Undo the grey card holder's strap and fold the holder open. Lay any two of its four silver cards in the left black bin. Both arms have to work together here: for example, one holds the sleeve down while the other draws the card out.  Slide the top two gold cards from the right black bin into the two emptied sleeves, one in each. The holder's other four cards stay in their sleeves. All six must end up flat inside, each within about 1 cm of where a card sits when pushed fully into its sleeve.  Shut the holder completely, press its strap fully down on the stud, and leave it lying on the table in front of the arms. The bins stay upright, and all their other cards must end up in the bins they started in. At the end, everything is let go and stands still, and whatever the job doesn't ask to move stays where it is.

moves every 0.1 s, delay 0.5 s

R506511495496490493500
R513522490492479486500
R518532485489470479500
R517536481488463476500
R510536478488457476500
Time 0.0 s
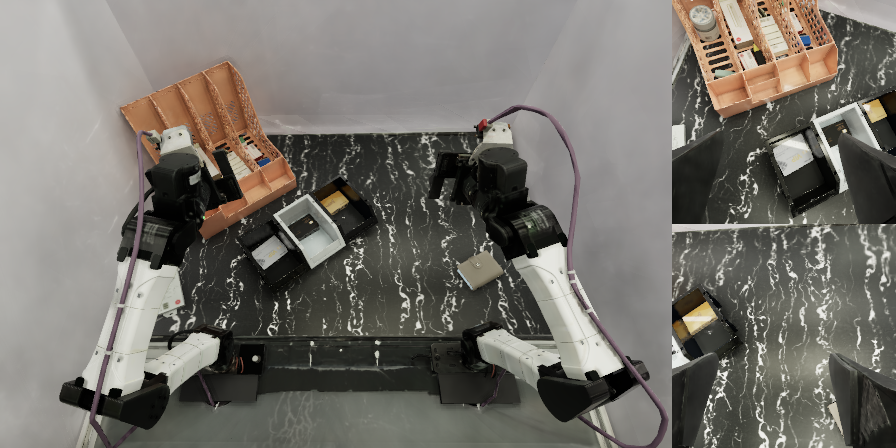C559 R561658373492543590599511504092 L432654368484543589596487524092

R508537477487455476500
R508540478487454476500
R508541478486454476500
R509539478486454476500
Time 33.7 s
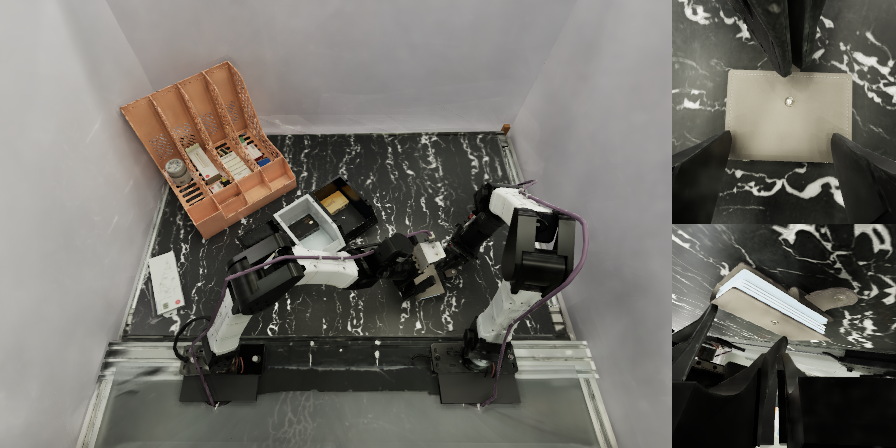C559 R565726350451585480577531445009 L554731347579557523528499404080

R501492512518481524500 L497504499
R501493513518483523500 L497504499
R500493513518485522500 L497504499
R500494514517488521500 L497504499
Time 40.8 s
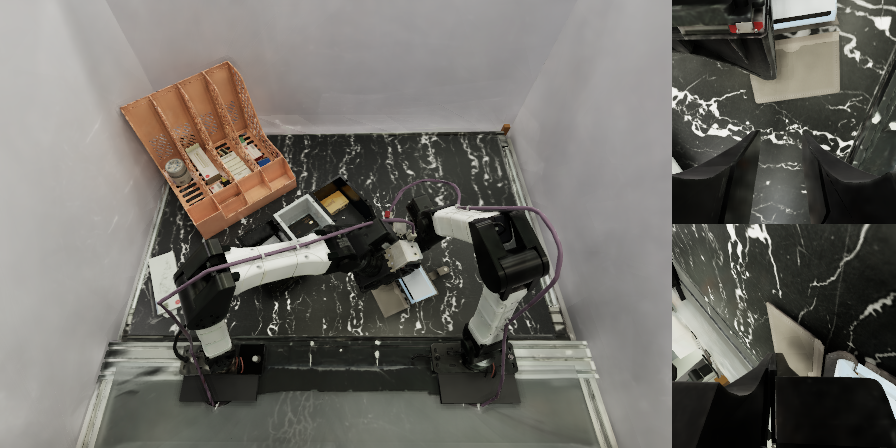C559 R528734344434572479569569521000 L523715338550586514527500404033

R499502508507502497500
R499501507507502498500
R499501507507502498500
R499501507507501499500
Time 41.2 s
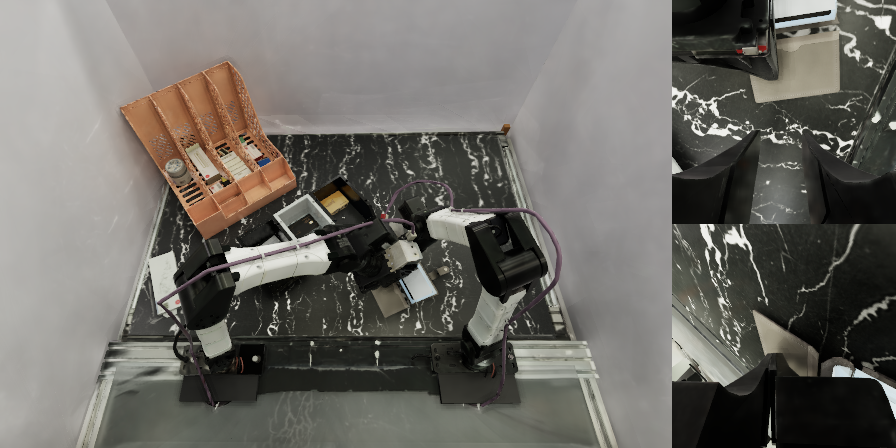C559 R528737344441579482576562522000 L522716337549586514527500404033

R498500506506501499500
R498500505505501500500
R499500502
hold
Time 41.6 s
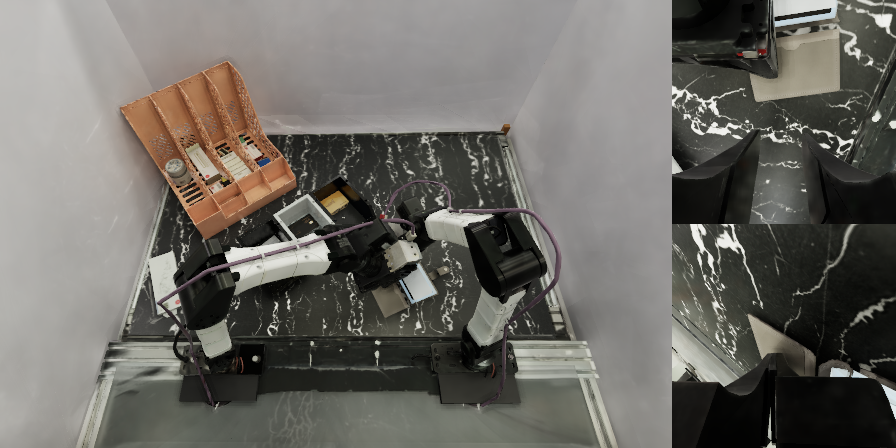C559 R528738344442580483577560521000 L522716337549586514527500404033

hold
hold
hold
R505486502
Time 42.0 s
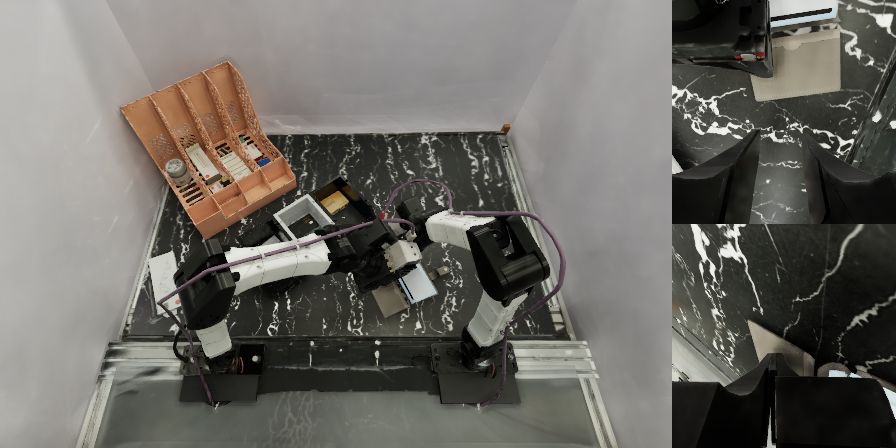C559 R528738346443581488578558524000 L522716338549586514527500404033

R510472504
R510471504
R519467510499497505538
R528470513497494509538
R527477509495493509531
R529480506493491512500 L513500503500497498500
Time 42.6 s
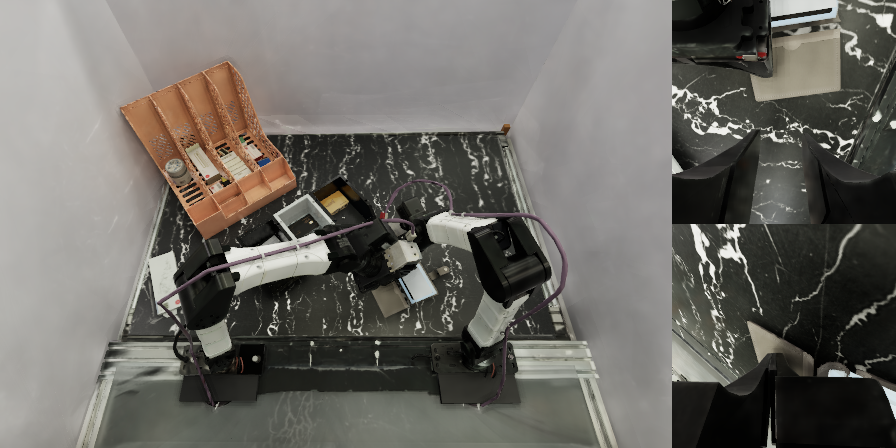C559 R529735345443582488578558523000 L522716338549586514527500404033

R530483501491488515500 L525502506501495497500
R524486499491489514500 L527502508501495496500
R529491503492490516500 L538499511502493494500
R529495502493489517500 L545495513503492491500
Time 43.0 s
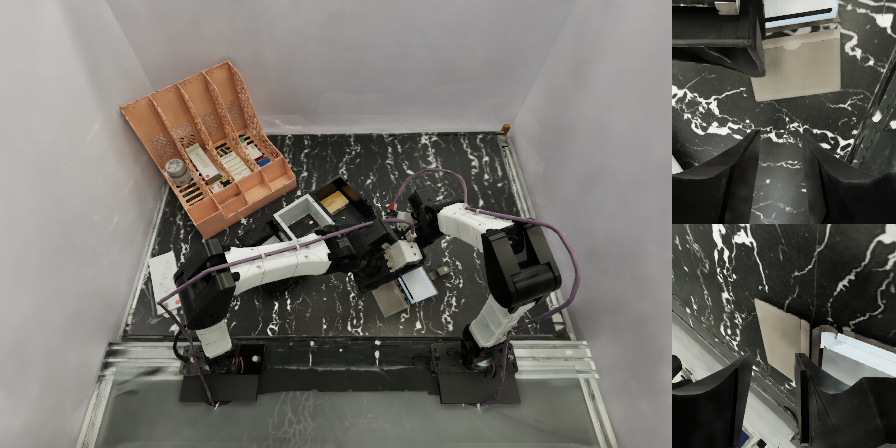C559 R537727351440579490576561524037 L522716338549586514527500404033

R522496501494490516500 L542490513504492490500
R519503501494492515500 L543494513504492489500
R512505498495493515500 L538497512504492490500
R508507501495494514500 L540497513504492490500
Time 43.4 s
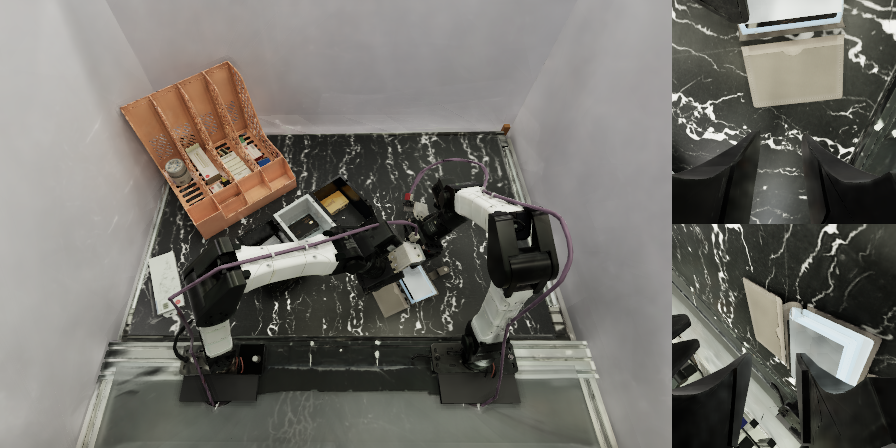C559 R547726354434573481568568526037 L526720338546587515531500405033

R504504501496496512500 L534495511503494491500
R503500501496498510500 L530495510503496492500
R500496501497499509500 L526495509502497492500
R498495502497499508500 L525496509503497493500
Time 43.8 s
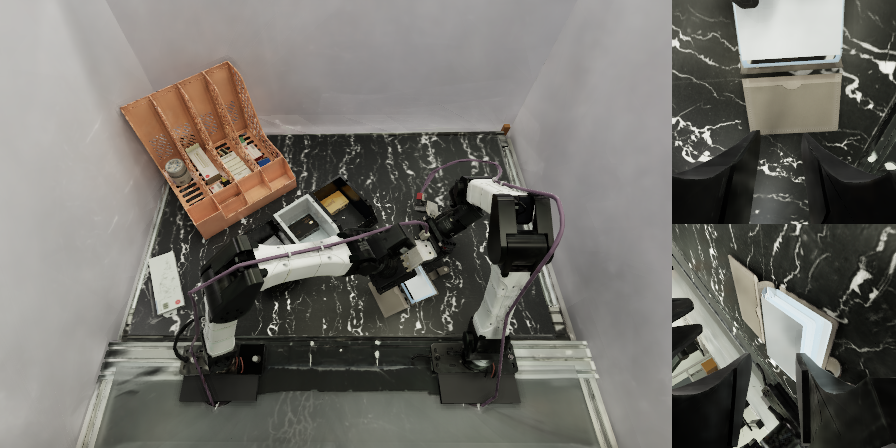C559 R553729355430566473559575528037 L534722340548585520537501407033

R498497501496500507500 L524498508502498493500
R499497500495501507500 L523497507502498494500
R499496501495501507500 L522495507502498493500
R499495501495502506500 L521494506502499493500
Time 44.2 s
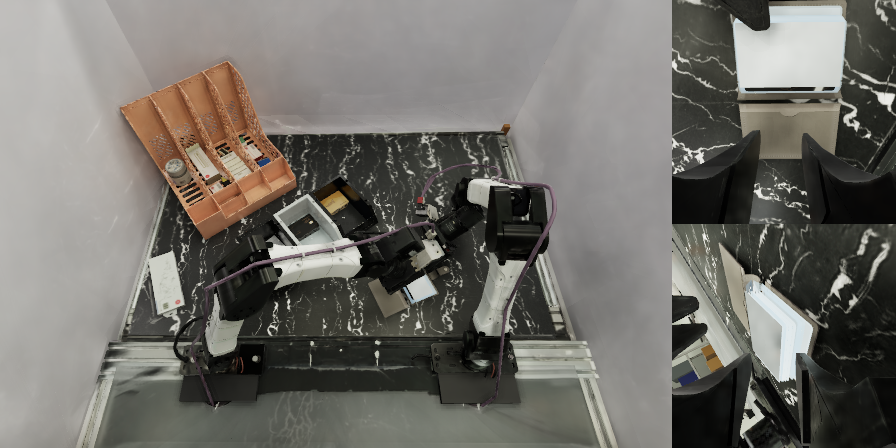C559 R555732355428562470555578530037 L538724342550584522539501408033

R498494501496502506500 L519496506502499493500
R497493500496502506500 L518496505502499494500
R497493500496502506500 L516496504502499494500
R498493500496502505500 L515495504502499495500
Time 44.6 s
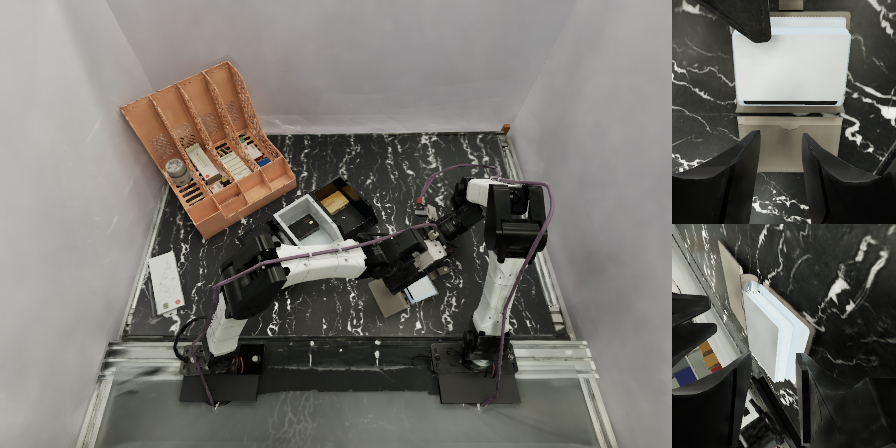C559 R555733355427561468553579531037 L540727342549584522541501409033

R498494500496502504500 L514494503502499495500
R499495500496502503500 L513494503502499495500
R499496499497501502500 L513494503501499495500
R499498499 L511495503501499496500
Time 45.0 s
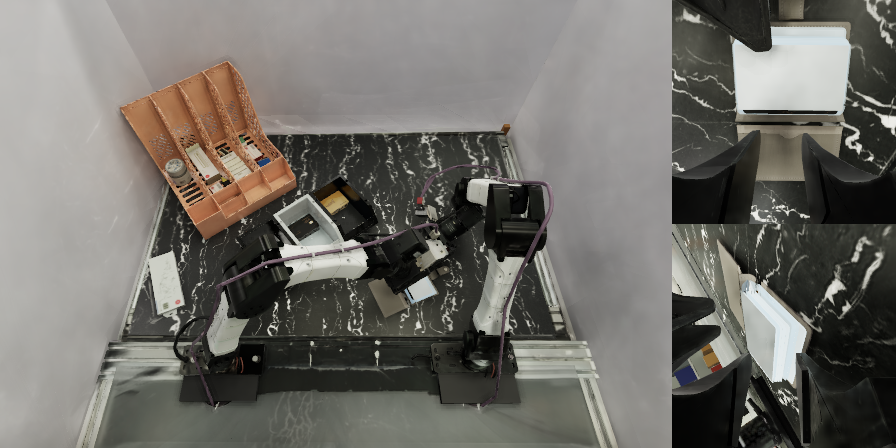C559 R555733355426559468551580531037 L542727343551583523541501409033

L509495503501499497500
L507495503
L504495502
L501497501
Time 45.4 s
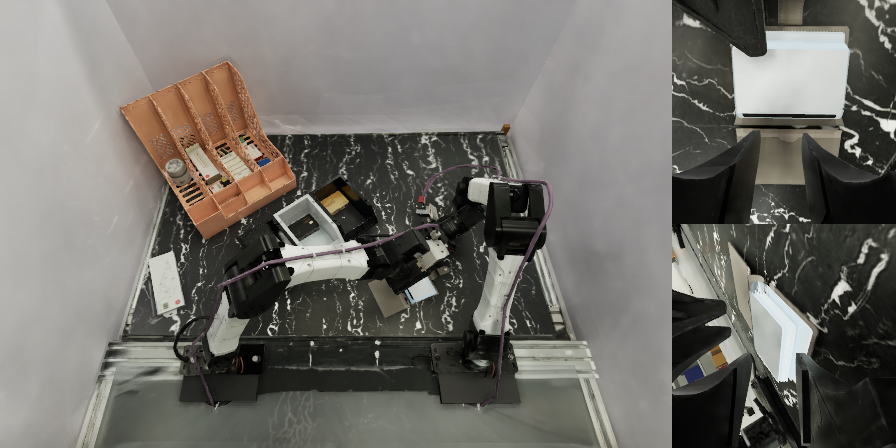C559 R555732356424556468549583527037 L543727343552582524541501409033

hold
hold
hold
R500500500 L501503496500501501500
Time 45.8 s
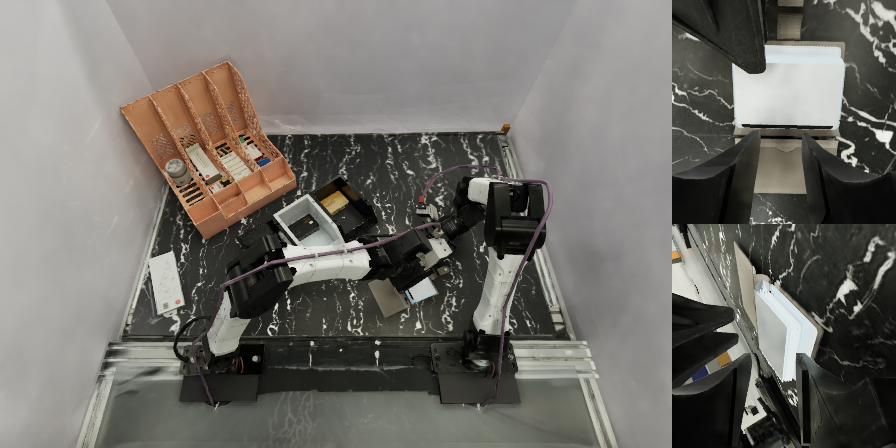C559 R555731355423555467549583526037 L546726344554580525542500409033

R499499501 L502506493
R498498501501501499500 L503509492500502500500
R498497501 L503513493
R498497501 L501514496499502501500
R498496502501502500500 L497516497
R497495502 L495518497499502502500
R497495502 L495517497
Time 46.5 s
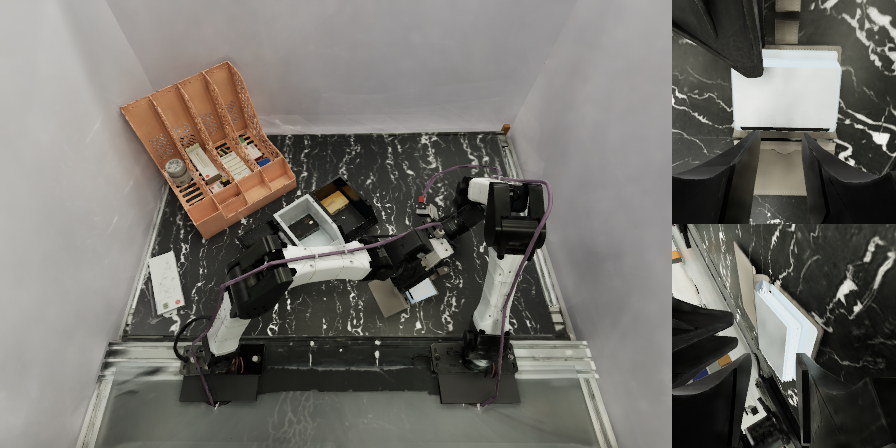C559 R555731355423555467549583526037 L546726342554580525541501409033

R497495502 L494517497
R497495502 L493518497499501503500
R497495502 L493519497499501503500
R498495502 L493518496499501503500
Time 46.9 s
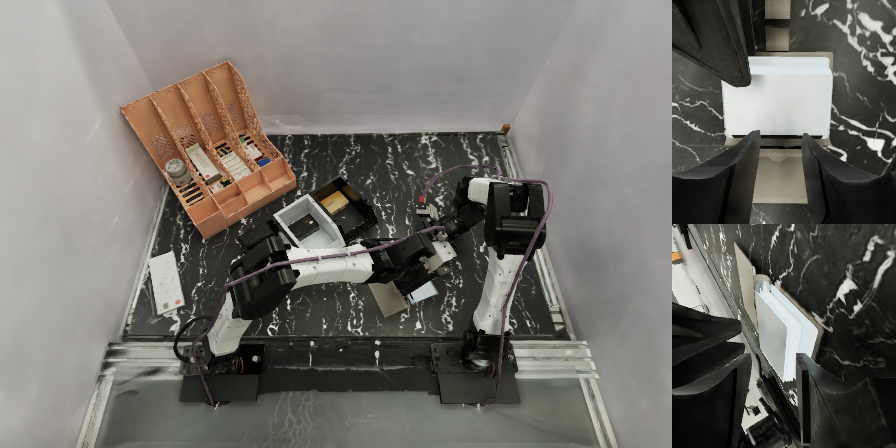C559 R555731355423555467549583525037 L548727342556579525540501409033

R498496501 L492516496499501503500
R499497500 L492514496499501503500
L493513496499501503500
R499501498 L492513496499501503500
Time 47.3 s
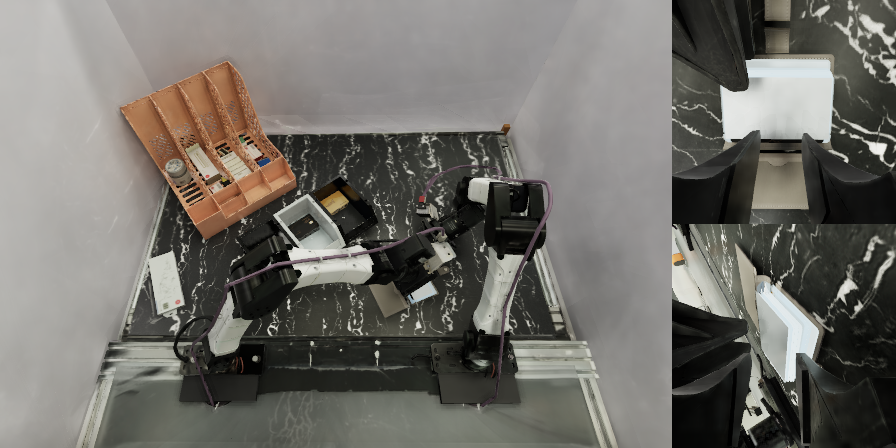C559 R554731355423555468549584524037 L548729342556579525540500409033

R499502497 L492513496499501503500
R500502497 L493512496499501503500
R500501497 L496507498
L499502499
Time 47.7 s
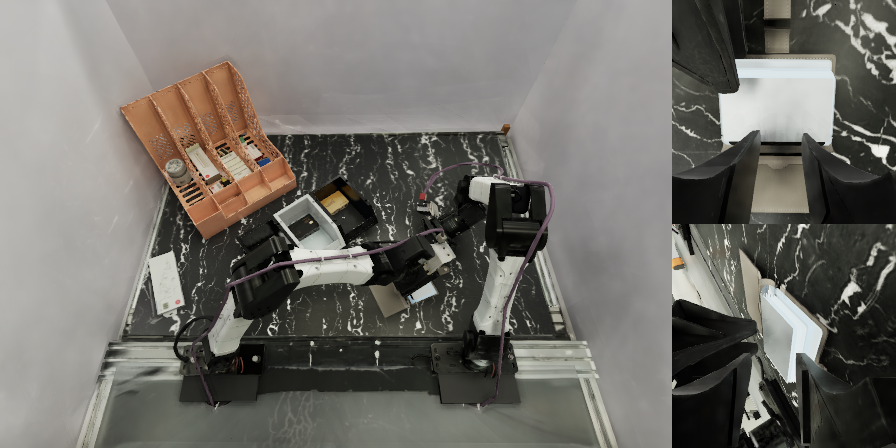C559 R554730356423556470550583526037 L548729343557578525540500409033

hold
hold
hold
L500502499
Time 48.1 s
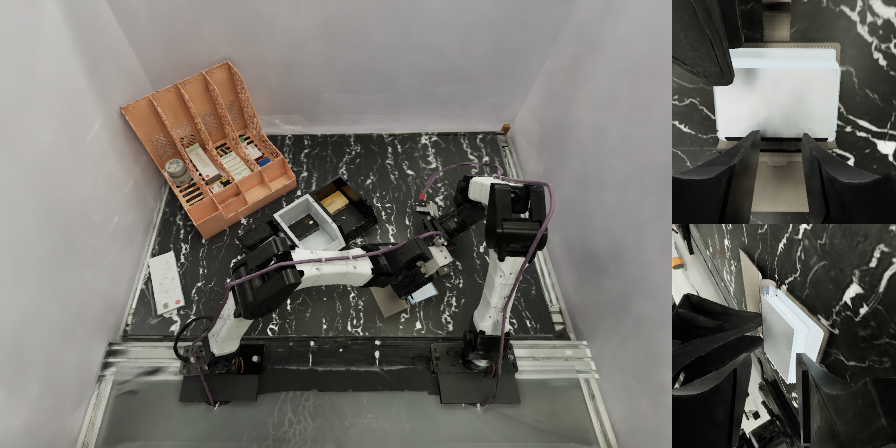C559 R554730356423556470549583526037 L546733342554580525540501409033

L500503499
L500503500
L499503499
L499503499
L499503499
L499502499
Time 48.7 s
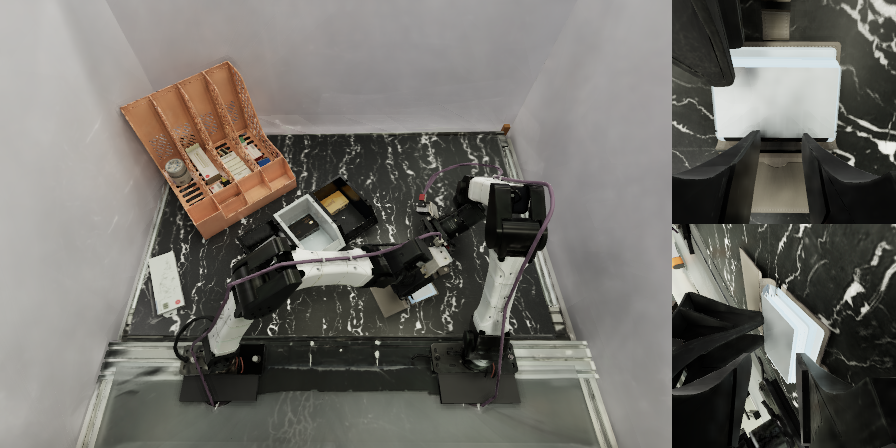C559 R554730356423556469549583526037 L547733342555580525540501409033

L499502499
L499502499
L499502499
L499502499
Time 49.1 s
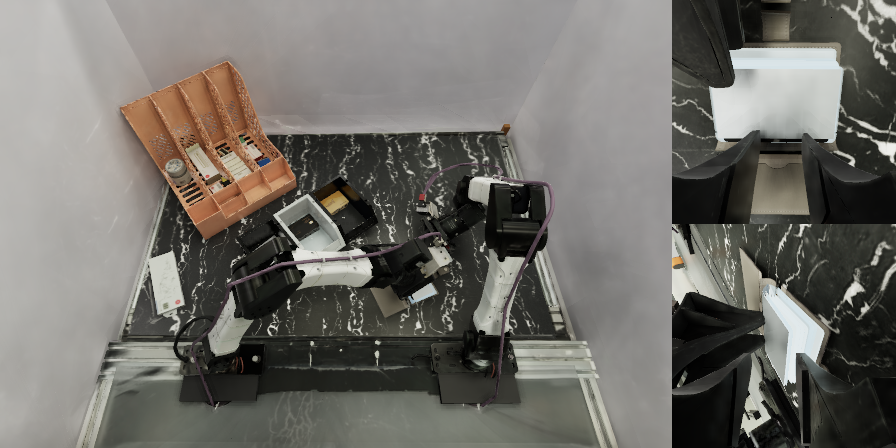C559 R554730356423556469549583526037 L547733342555580525540501409033

L499502499
L499502499
hold
hold
hold
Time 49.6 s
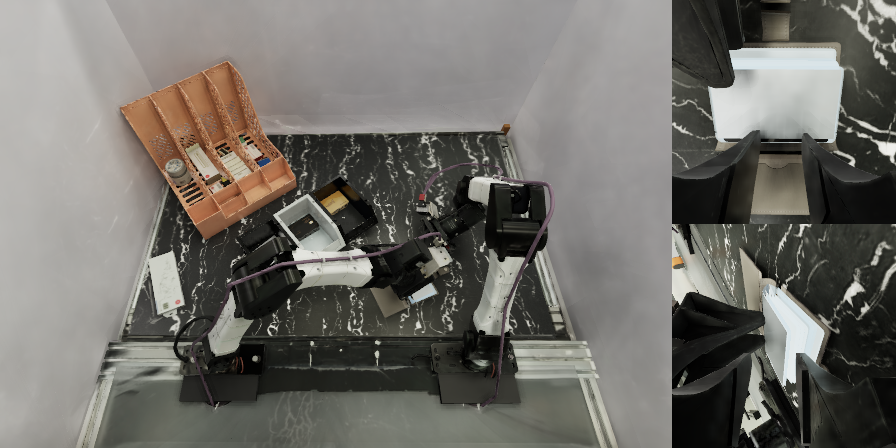C559 R554730356423556469549583526037 L547733342555580525540501408033

hold
hold
hold
hold
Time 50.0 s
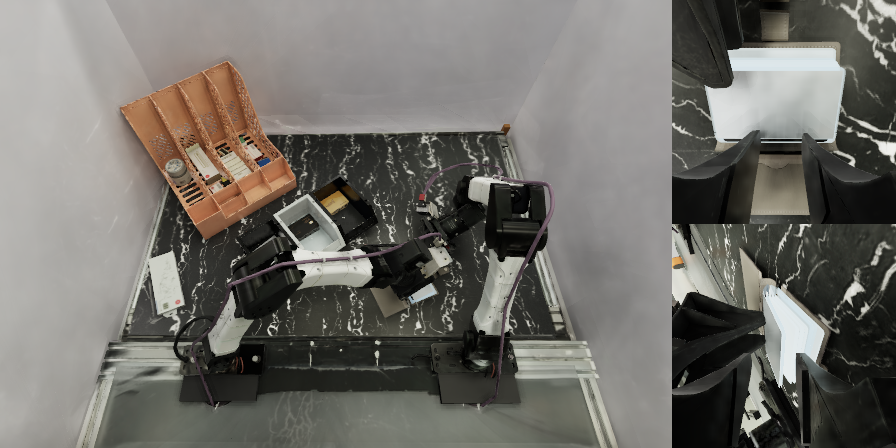C559 R554730356423556469549583526037 L547733342555580524540501408033

hold
hold
hold
hold
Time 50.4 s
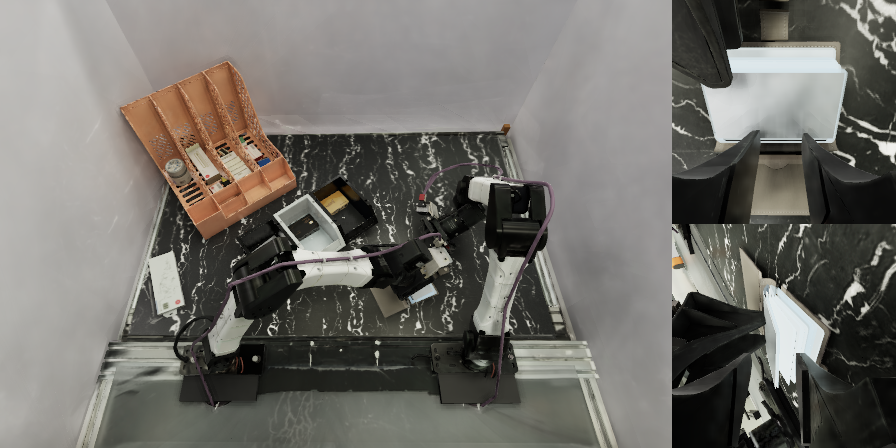C559 R554730356423556469549583526037 L547733342555580524540501408033

hold
R500497500
R499493500
R496493498
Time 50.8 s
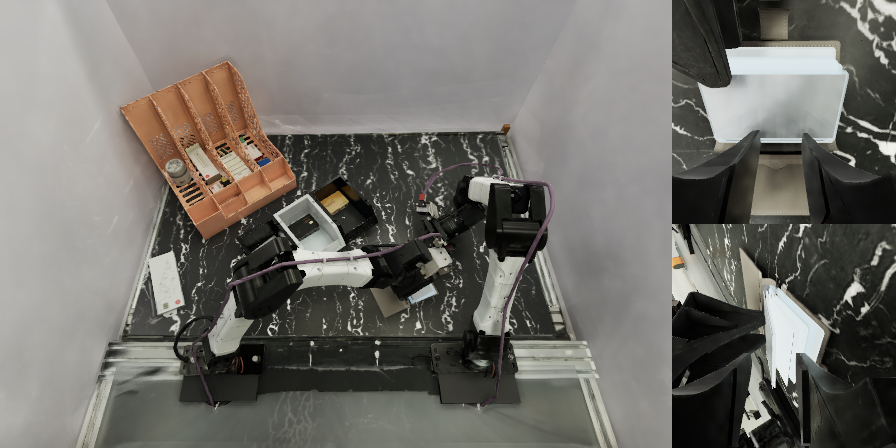C559 R554730356423556469549583526037 L547733341555580524540501408033

R492493498
R489494497
R486494497
R486496499
R487498501503502500500
R489498503503503500500 L499494500
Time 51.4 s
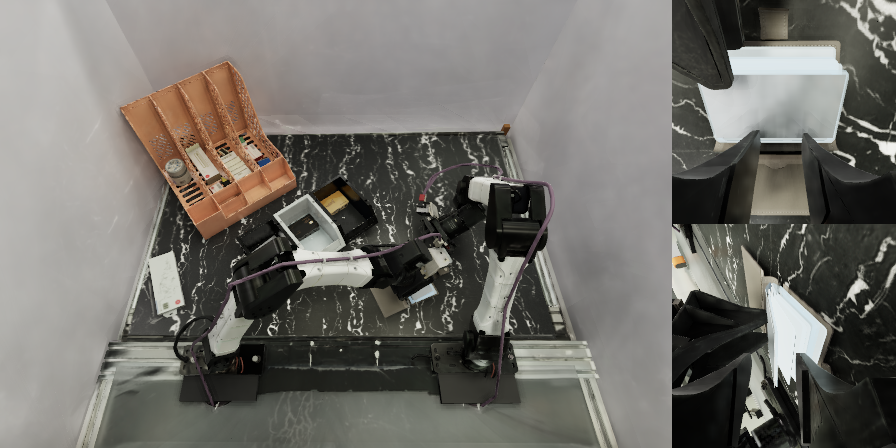C559 R553729355423555469549583525037 L547733341555580524540501408033

R490497504504503500500 L500488500
R490495505504502500500 L489478497499500502500
R490493505504502500500 L480467495499500502500
R492494505504501501500 L484464497
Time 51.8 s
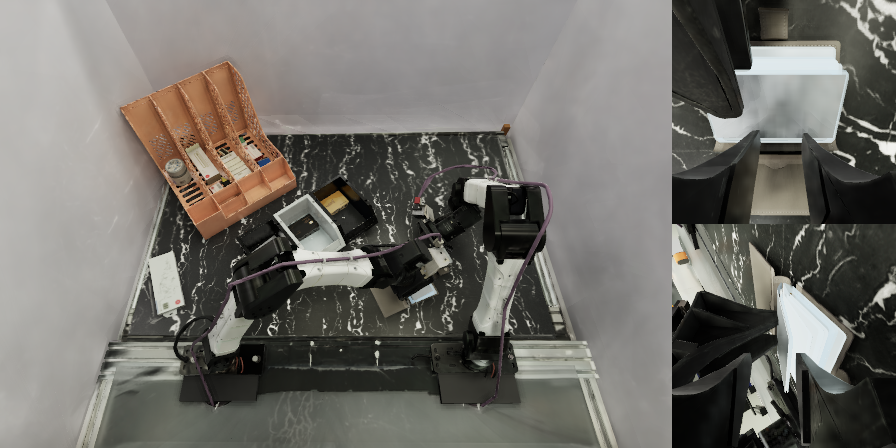C559 R550728352423555466549584524037 L547733341555580524540501408033

R489494503504501501500 L479455495501500498500
R485494501503501501500 L475453492501500497500
R486494501503501501500 L478462493
R480493500504501501500 L474464491500500499500
